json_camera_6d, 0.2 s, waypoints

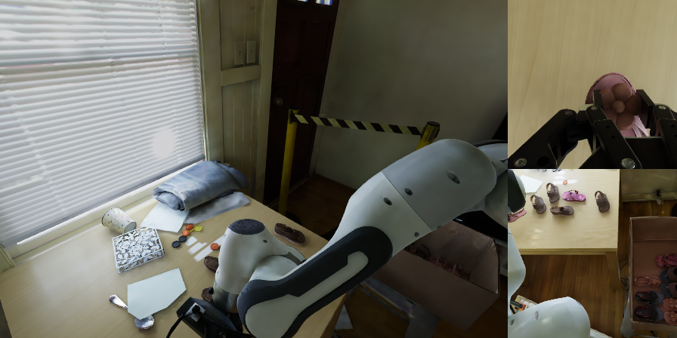R -81 433 576, -20 94 28, -83 -31 46, 38. Camera 754, 3 -85 -52
{"arm": {"position": [-0.081, 0.433, 0.576], "rotation": [-0.517, 0.139, -0.845, -0.833, -0.311, 0.459], "gripper": 0.038}}

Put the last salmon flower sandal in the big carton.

{"arm": {"position": [-0.016, 0.384, 0.590], "rotation": [-0.393, 0.208, -0.896, -0.900, -0.289, 0.327], "gripper": 0.000}}
